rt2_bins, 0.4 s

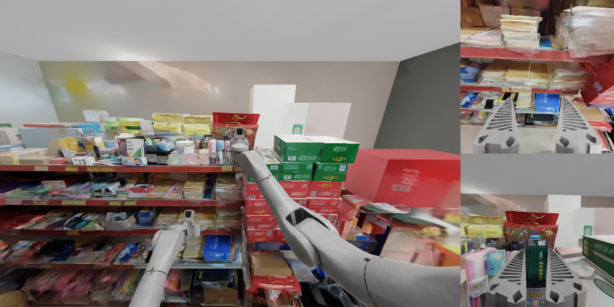R 724 -36 184, 100 -6 0, -6 -100 -1, 54. L 535 229 -324, 77 0 -64, 2 -100 3, 118. Base. Camera -119 23 335, 96 0 -28, 0 -100 0

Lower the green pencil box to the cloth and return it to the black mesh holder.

0 129 128 120 128 128 128 156 128 128 128 128 128 128 3 128 128 128
